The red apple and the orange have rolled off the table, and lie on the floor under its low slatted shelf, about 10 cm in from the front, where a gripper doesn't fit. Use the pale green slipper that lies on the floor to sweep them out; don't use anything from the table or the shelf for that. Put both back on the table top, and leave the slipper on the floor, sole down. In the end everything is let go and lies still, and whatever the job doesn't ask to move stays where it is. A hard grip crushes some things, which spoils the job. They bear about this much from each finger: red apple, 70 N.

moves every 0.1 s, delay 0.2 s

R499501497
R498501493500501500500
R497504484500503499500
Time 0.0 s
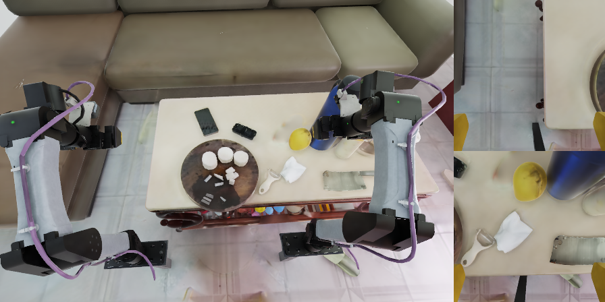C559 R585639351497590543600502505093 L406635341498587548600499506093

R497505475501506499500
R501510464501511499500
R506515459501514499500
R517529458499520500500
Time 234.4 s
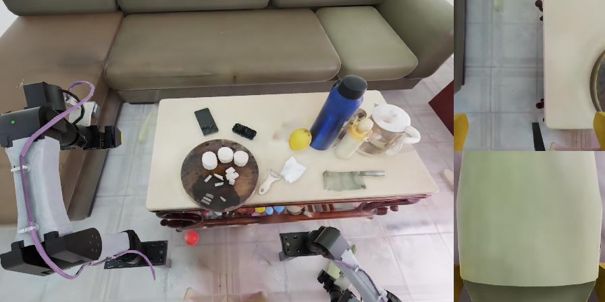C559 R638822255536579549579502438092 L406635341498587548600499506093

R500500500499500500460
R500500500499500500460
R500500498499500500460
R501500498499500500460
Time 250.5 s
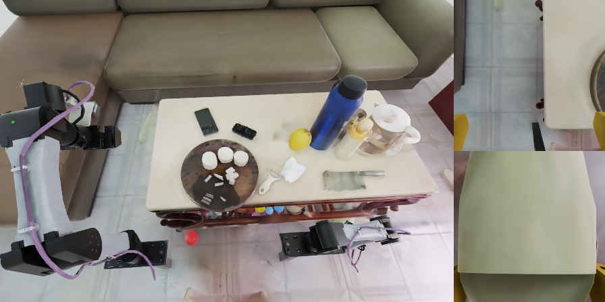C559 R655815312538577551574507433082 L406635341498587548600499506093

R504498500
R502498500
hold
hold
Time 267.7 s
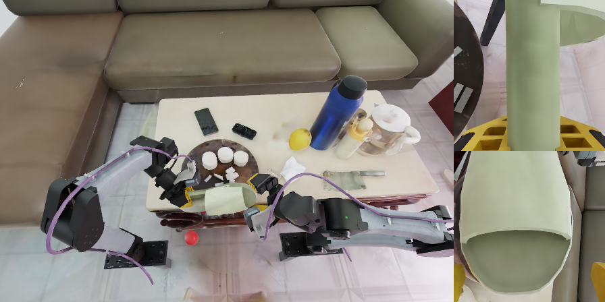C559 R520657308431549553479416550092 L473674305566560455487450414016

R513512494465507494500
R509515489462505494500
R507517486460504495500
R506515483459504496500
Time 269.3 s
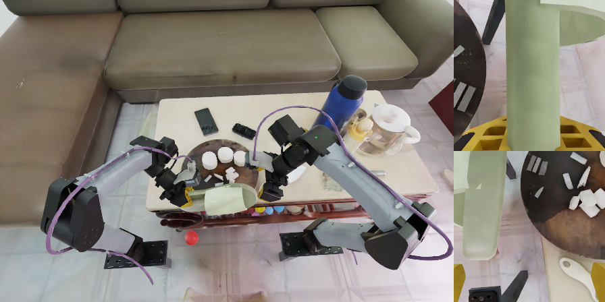C559 R526660317449585487506519598092 L473674306566561455487451414016

R500495474473504499500
R501494476477504498500
R502493477481503498500
R503493478483502498500
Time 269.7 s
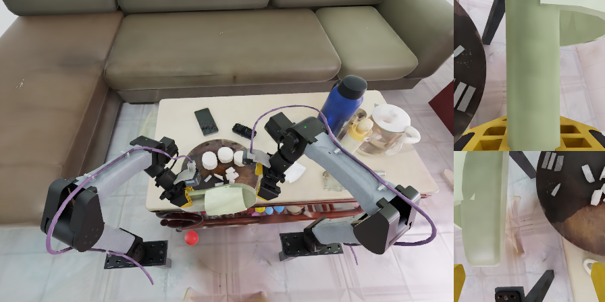C559 R525661316449582473510537592092 L473674306566561455487451414016

R504494479484502498500
R504494479485502498500
R504495480485502498500
R504496481487501498500
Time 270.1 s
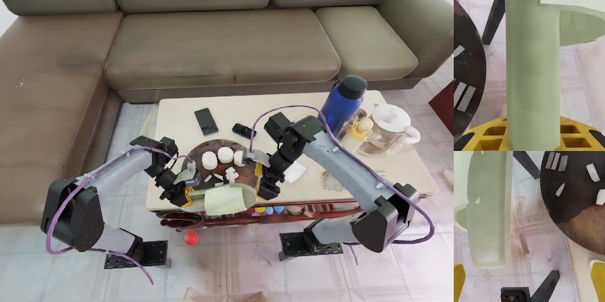C559 R524660315448581471510540591092 L473674306566561455487451414016

R505497484489501497500
R505498487492500497500
R505499490495500498500
R504500494497500498500
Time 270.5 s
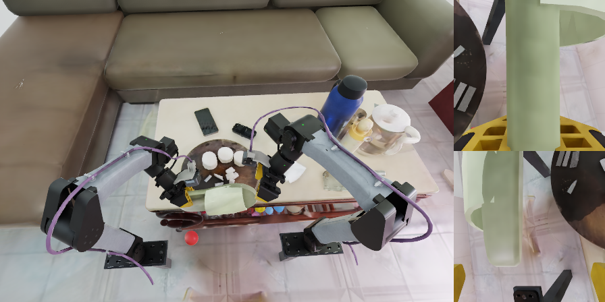C559 R525659312448578464512548587092 L473674306566561455487451414016

R502500497
R501501499
hold
hold
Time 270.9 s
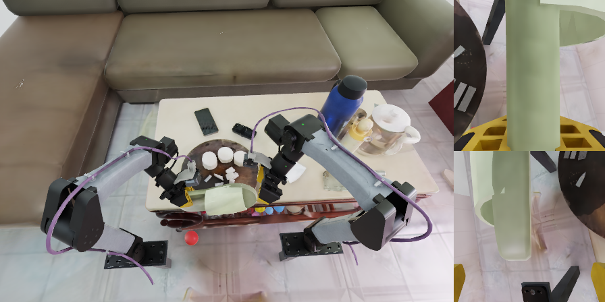C559 R525659310450577461513551585092 L473674306566561455487451414016

hold
R499501500
R497502499
R492505497501499499500
R487507496
R482509495501498498500
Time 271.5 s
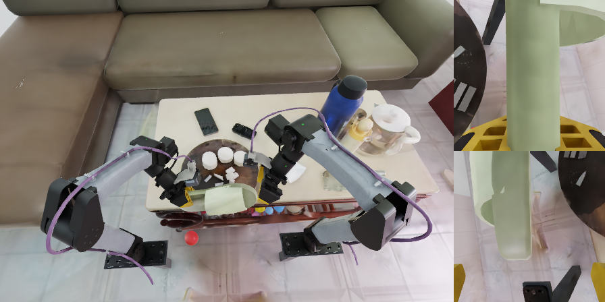C559 R526659310450577461514551585092 L473674306566561455487451414016

R480511497
R483512500
R487512502
R492512504
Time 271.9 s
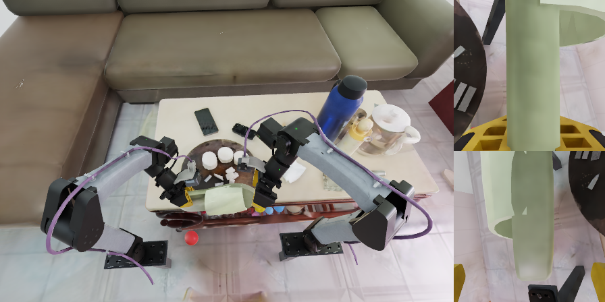C559 R521659306452577459513552584092 L473674306566561455487451414016

R495511505
R496509505503499499500
R497509504503499499500
R497509504503499499500
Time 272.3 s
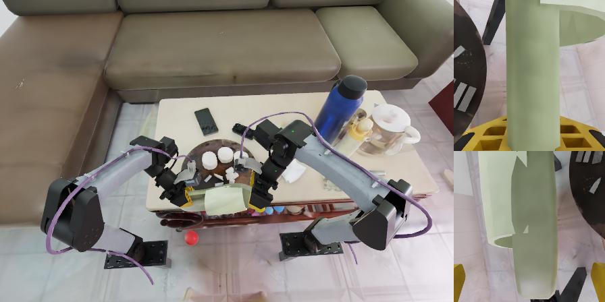C559 R519660306452577459514553584092 L473674306566561455487451414016

R497508504503499499500
R498507503
R498505503
R499503502
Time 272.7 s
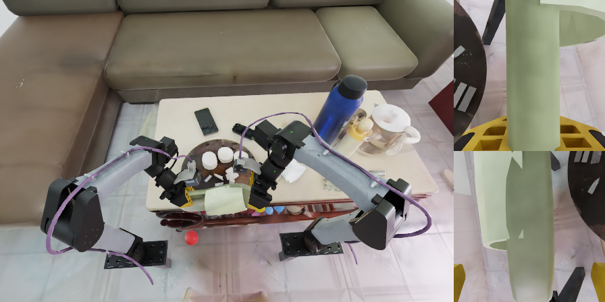C559 R519661307452578460514552584092 L473674306566561455487451414016

hold
hold
hold
hold
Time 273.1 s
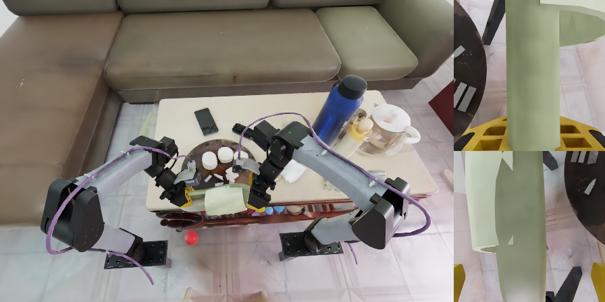C559 R519662307453579461514551585092 L473674306566561455487451414016

R500500499500500500460
R500500499500500500460
R500500499500500500460
R500500500500500500460
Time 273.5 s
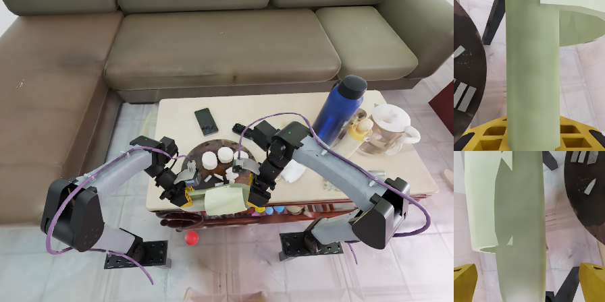C559 R519662307453579461514551585063 L473674306566561455487451414016

R500500500500500500460
R500499500500500500476
R501500500500500500485
R501499501500500500485
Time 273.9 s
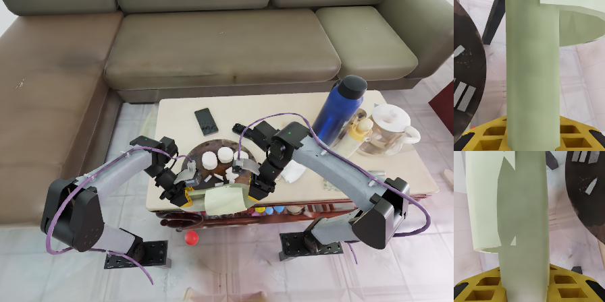C559 R519662307453579460514551585016 L473674306565561455487451414016

R500499501500500500485
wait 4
L500500501501500499540
L500500501501500499540
L500500500500501500540
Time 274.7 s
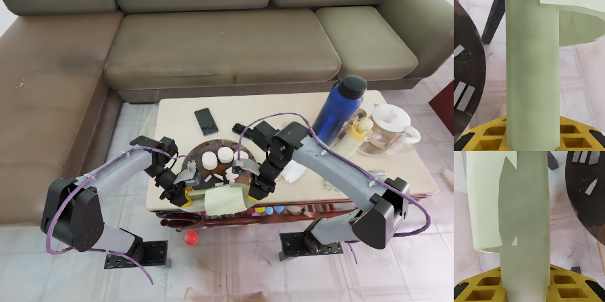C559 R519662307453579461513550586016 L473674306565561455487451414016

R499497499 L500502500500501500539
R499496499 L500502500499500501533
R499496499 L499503500499500501514
R499496499 L499503500
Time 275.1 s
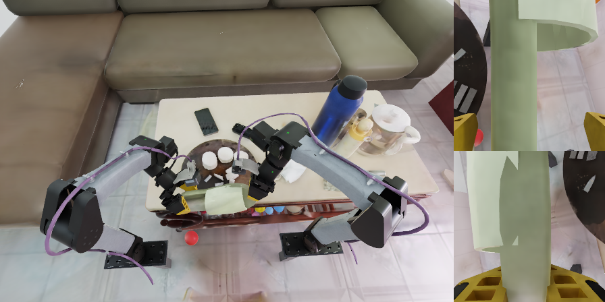C559 R519663307454580461515551585016 L473673306566561456486453413079

R499496499 L499503500
R499496499 L500503499
R499496499 L498501501
R499497499 L496500503499499501500
R499497499 L491495507501497501500
R499497499 L487490512502495500500
R499497499 L480483517503494500500
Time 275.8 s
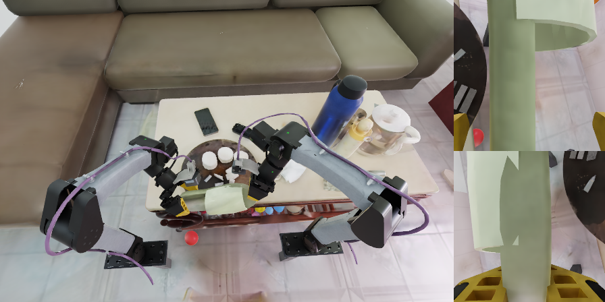C559 R519663307454580461515551585016 L473673306566561456485453413092

R500497499 L476479519505494500500
R500498499 L476479516505495500500
L477483511504496501500
L482488505502498502500
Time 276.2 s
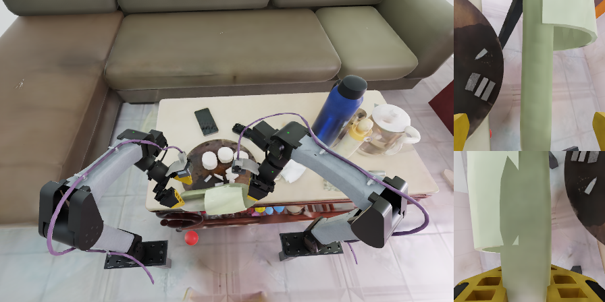C559 R518663307454579460514551585016 L468668313571561464492457410092

L486492502501499503500
L490496499501500504500
L492499497500501504500
L493501497500501504500
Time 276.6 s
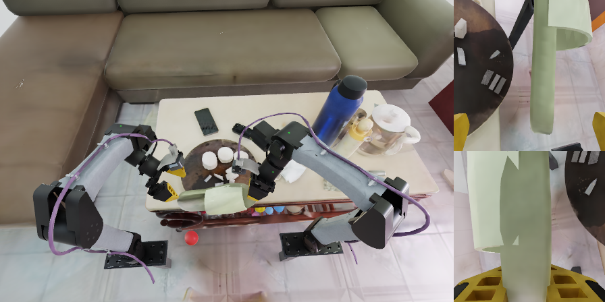C559 R518662307453579461513550585016 L464664316574560469494460409092

L493501498500500504500
L493501499500500504500
L493501499500500504500
L495501499
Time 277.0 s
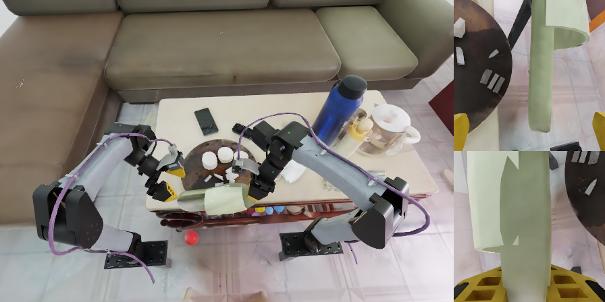C559 R518662307453579461513550585016 L463664315573560468494459409092

L497500499
L498500499
hold
hold
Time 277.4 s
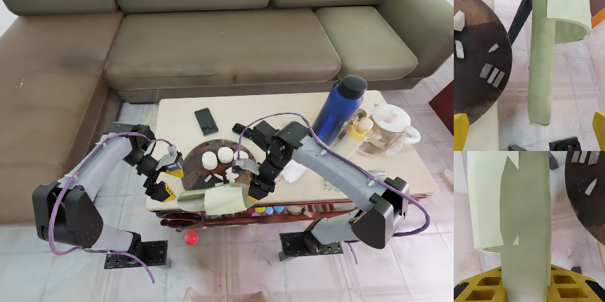C559 R518662307453579461513550585016 L462664315571563468495459409092

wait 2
R507501500501501498490
R513501501502502497490
R526500501506504495490
R539501502508507492490
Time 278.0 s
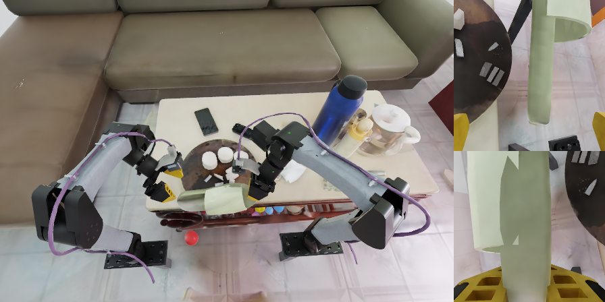C559 R519662307453579461513550586016 L462664315571563468495459409092

R557502502513511489490
R569504502515513486490
R579503505519518484490
R584503507521521482490
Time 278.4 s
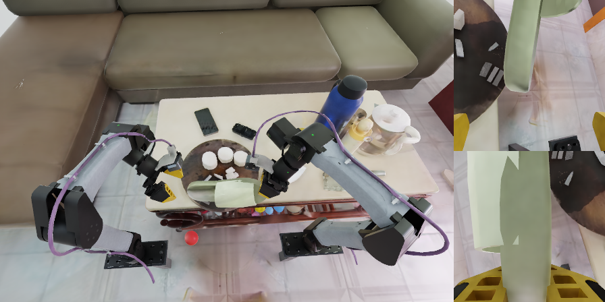C559 R529658309450583477522539589016 L462664315571563468496459409092

R586505506520524480490
R584508505517525478490
R580514501511524476490 L501501499501501500500
R576518497505522476490 L501503497
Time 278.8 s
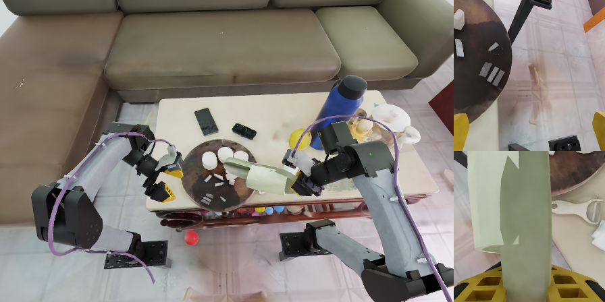C559 R554654314457589515552511585016 L462664315571563468496459409092

R572519491499521477490 L503507492502503503500
R570518486495520479490 L504512488503505505500
R566516479492520482490 L505520482504508508500
R563513473490519484490 L507528477504510511500
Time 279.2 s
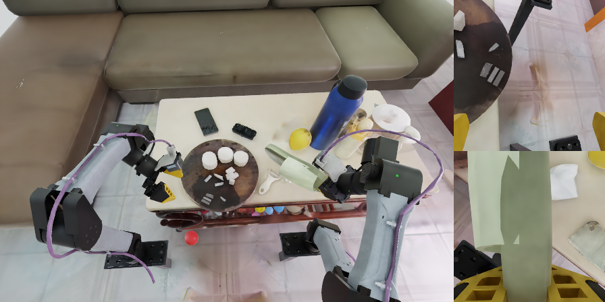C559 R578655314483592537577489563016 L462663314571564469495461408092

R559511467490520486490 L507536473505512514500
R556511464491521489490 L508540472507513515500
R557512462494525491490 L508546469510515518500
R559514461498527493490 L508549467512516519500
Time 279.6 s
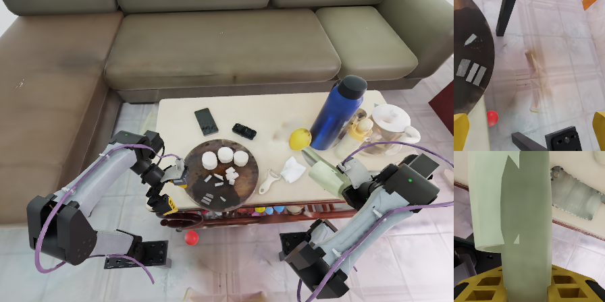C559 R596656306508593535590478538016 L465669305560571463486463408092

R561519459504530494490 L508553467514516520500
R563523459509533494490 L508555470515515520500
R563529457514534493490 L509557474517513519500
R564532455516534492490 L510559477518512518500
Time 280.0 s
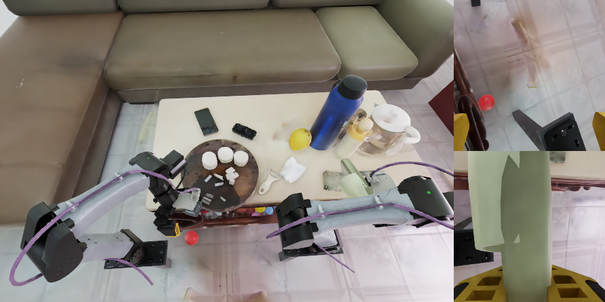C559 R612660293525593528596473501016 L467681290536583457470467411092

R562545452518534493490 L512564481520512517500
R561556451519535495490 L514569483520512517500
R554571458520532498490 L516575491521512516500
R550579465519530499490 L518577499522512514500
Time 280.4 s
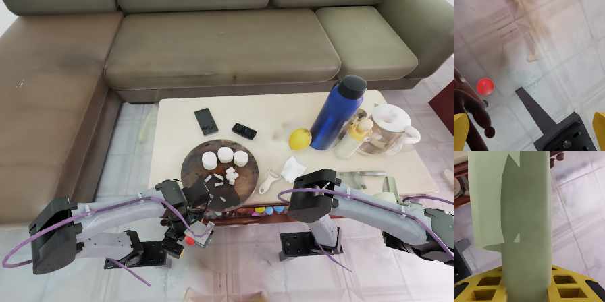C559 R626669281537588530590474465016 L469694279513592462458470414092

R544585477518526500490 L516579508522512510500
R540585485517524501490 L513579513522513508500
R535585494517521501490 L509577518521514505500
R531585500516520501490 L505577520521515504500
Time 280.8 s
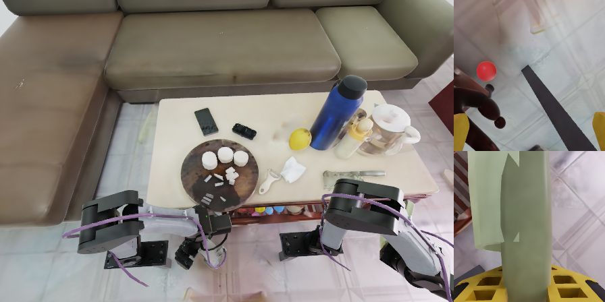C559 R638700272537585538575497434016 L472718274484596478447472420092

R526583506516518501490 L503575522520517503500
R522582510515517501490 L501575522519519503500
R519579515515516501490 L500574523519520502500
R516577518515515501490 L498573523519521501500
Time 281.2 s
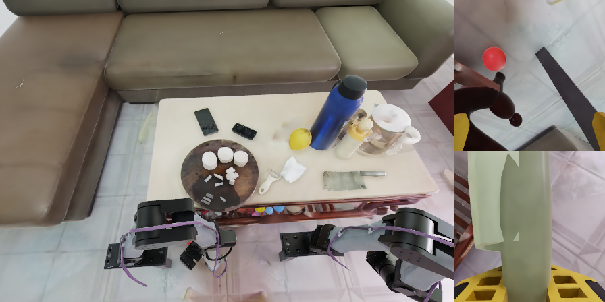C559 R642729273535581547560518422016 L469741278470595494440476424092

R515575519515515500490 L494572523519521501500
R518574517515516498490 L491571523518522501500
R514575519515517498490 L489569523518521501500
R508576524516517499490 L487566523518521501500
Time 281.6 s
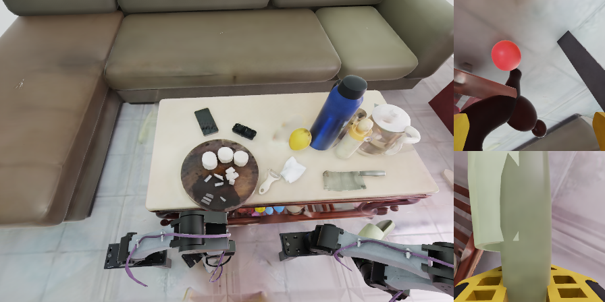C559 R642756280534576555546537420016 L467763282464592512428481433092

R501576528517516499490 L486559521517520501500
R496575530517515500490 L484553520516519501500
R493567528516514499490 L484544519514517501500
R492559526514513499490 L484538518513516501500
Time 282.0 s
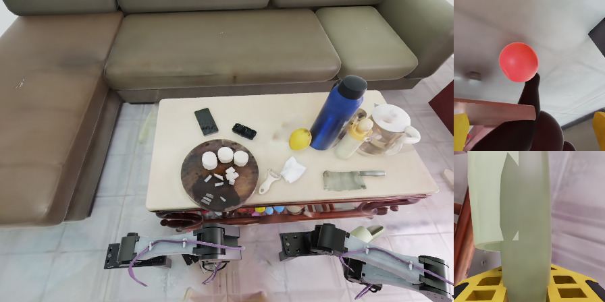C559 R642784287540570560532551420016 L463784287464589530418486444092

R489546523512511499490 L485530516512514501500
R489537520510509499490 L484524513511512502500
R490523515508506498490 L484516511510510502500
R491515512506504498490 L485511510509508502500
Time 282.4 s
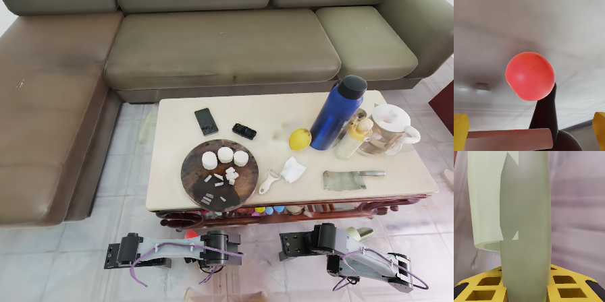C559 R640806294546563563522560423016 L461797290468586540413490452092

R491506509504503498490 L484505509507507502500
R490502508502502499490 L485503508506506502500
R488500508 L484501507506505503500
R488500507 L482501506506504503500
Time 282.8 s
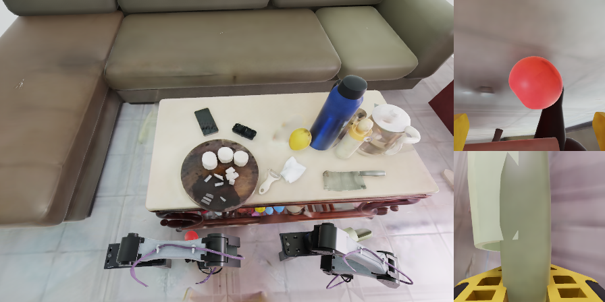C559 R641811295549560564520564425016 L461800291470585544411492456092

R487500507 L482501506506504503500
R487501507 L481501506506504503500
R487501507 L483500505505503503500
R489500505 L488499504503502502500
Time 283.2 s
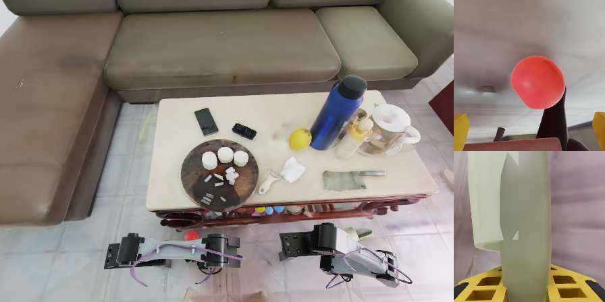C559 R641811296550559564519564426016 L461800291471584546410492457092

R494498502 L493498503
L497499501
R502499499 L498499500
R502500499
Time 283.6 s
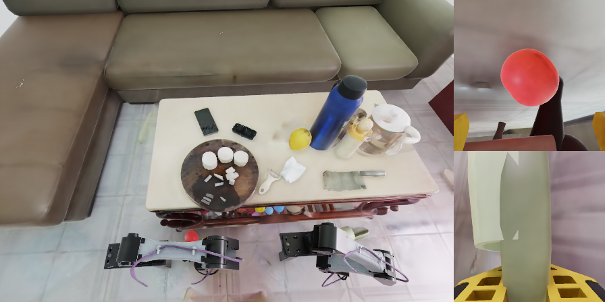C559 R637811297549559564519565426016 L458800292470582549409492459092

L498500499
hold
hold
hold
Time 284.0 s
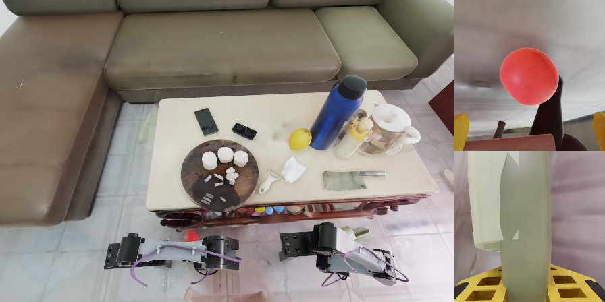C559 R637811297550559564519564426016 L457800292470582550409492459092

R497500502501498500490 L499502501
R494499505502496501490 L498504502
R490501509504492501490 L497510506499501499500
R486502512505490502490 L497515509499502498500
R486504514506488503490 L497522515499503496500
R488505513507487502490 L499526519500503495500
R490506513507487503490 L504530522500504493500
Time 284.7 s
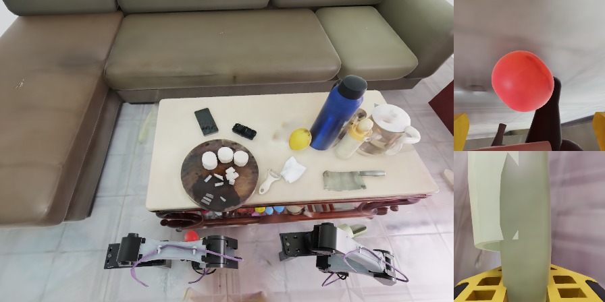C559 R636811299547557567522566428016 L455802293471582549408491461092

R490506513508488504490 L509531522500505491500
R490506514508488506490 L514527521500505491500
R490505516508487506490 L513524517499505492500
R490505519508487507490 L512517513500505494500
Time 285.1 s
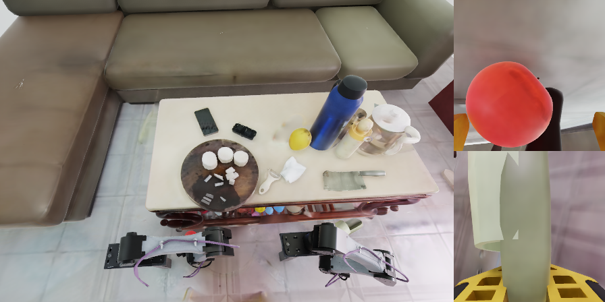C559 R634813302539554575530569434016 L449811299474583549407493463092

R491504520508486508490 L512512511500504495500
R493504519507487508490 L513507508501502496500
R494504517506488509490 L514504507501501496500
R496503516505488510490 L514503506501500496500
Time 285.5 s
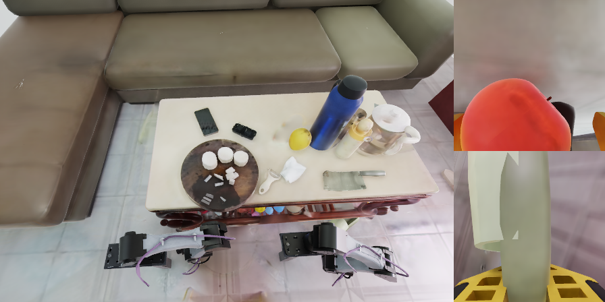C559 R636814306529551581537573442016 L448816301478584549406495467092

R498503515505488510490 L513502506501499496500
R502502516504488510490 L512502506501499496500
R506502515502489509490 L512502506501499496500
R509502514501489510490 L511502505501499496500
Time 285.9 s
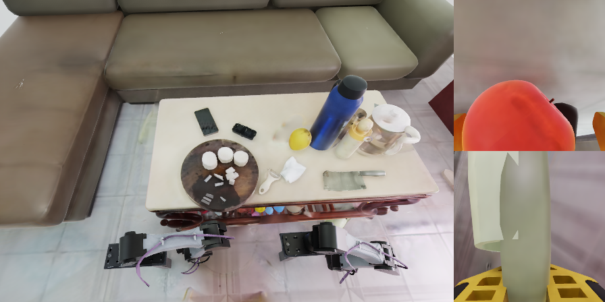C559 R638815310518547586541576450016 L449817302479584549405495469092

R512502512499490510490 L508501503
R517502510497491509490 L504500501
R519502509496491508490 L502499501
R524502509493492504490
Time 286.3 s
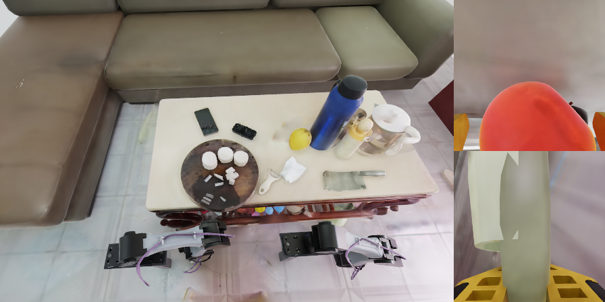C559 R645815315508546589545578456016 L451817303481585550405498468092

R529503509492492500490
R515505506492494501490
R519505505491495498490
R520507504490496495490
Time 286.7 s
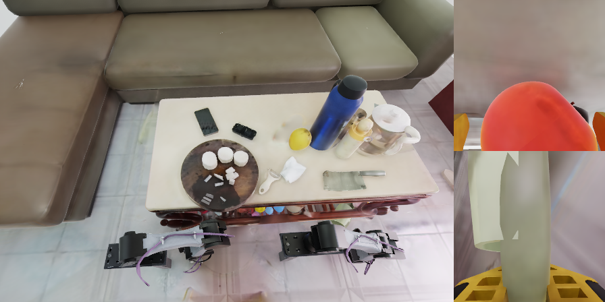C559 R655814319502548588551575458016 L452817303481585550405498468092

R517506502491497497490
R522506503490498494490
R522507501490499493490
R522507501490499493490
